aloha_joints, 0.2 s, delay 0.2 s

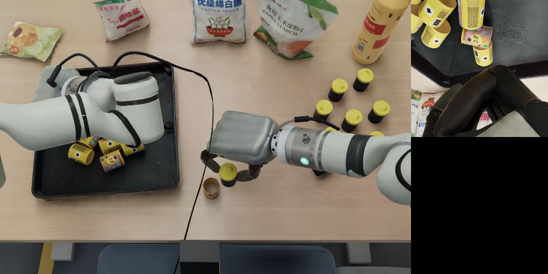R joints 65 -83 -12 -98 -80 47 -22, 265 -30 102, -38 20 -90, 34 94 6, 28, tips -19 96 119, -35 120 144, -32 75 86, -48 77 74, -62 75 62. L joints -60 -113 -50 -73 -15 105 30, 434 236 97, 49 -32 -81, 37 92 -13, 45, tips 4 89 126, 20 129 145, 21 76 82, 37 80 72, 54 79 61. Camera 6 -17 867, 39 3 -92, 2 -100 -3
[-1.043, -1.979, -0.873, -1.272, -0.262, 1.825, 0.518, 0.43, 0.004, 0.089, 0.126, 0.020, 0.129, 0.145, 0.021, 0.076, 0.082, 0.037, 0.080, 0.072, 0.054, 0.079, 0.061, 1.140, -1.453, -0.205, -1.707, -1.389, 0.828, -0.390, 0.27, -0.019, 0.096, 0.119, -0.035, 0.120, 0.144, -0.032, 0.075, 0.086, -0.048, 0.077, 0.074, -0.062, 0.075, 0.062]

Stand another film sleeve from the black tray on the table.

[-1.055, -2.035, -0.862, -1.150, -0.247, 1.759, 0.492, 0.47, 0.004, 0.090, 0.125, 0.020, 0.129, 0.145, 0.021, 0.076, 0.082, 0.037, 0.080, 0.072, 0.054, 0.079, 0.061, 1.157, -1.486, -0.176, -1.718, -1.318, 0.814, -0.452, 0.21, -0.019, 0.095, 0.120, -0.035, 0.120, 0.144, -0.032, 0.075, 0.086, -0.048, 0.077, 0.074, -0.062, 0.075, 0.062]
